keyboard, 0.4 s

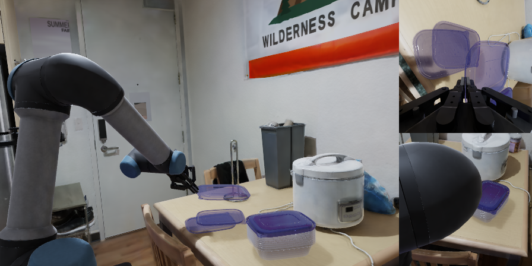R -41 331 1037, 61 78 13, 78 -62 3, 2. Camera 507, -1 11 99, 100 6 0

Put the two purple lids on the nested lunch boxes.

> d48 f8 s37 x2
